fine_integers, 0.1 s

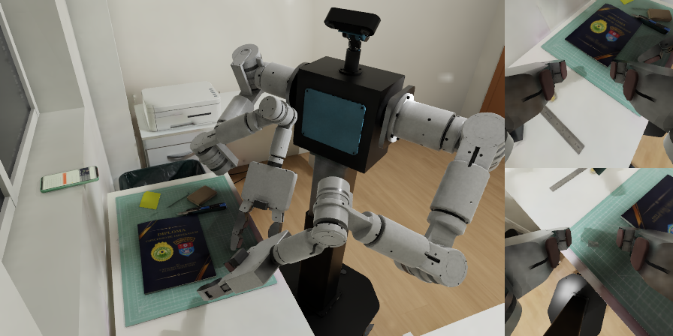R 432 -31 66, 59 17 -79, 24 -97 -3, 101. L 603 -8 114, 9 -66 -74, -99 -11 -2, 101. Base. Head 0 46. Camera 1052 519 957, -62 -55 -56, -66 75 0
43240,-3070,6553,-28591,-3353,-9667,10100,60294,-788,11446,19083,-17199,7514,10133,0,0,0,0,7971

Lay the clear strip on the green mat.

43274,-3057,6773,-28581,-3361,-9668,10084,60282,-794,11442,19052,-17204,7519,10121,2,2,1,3,7961
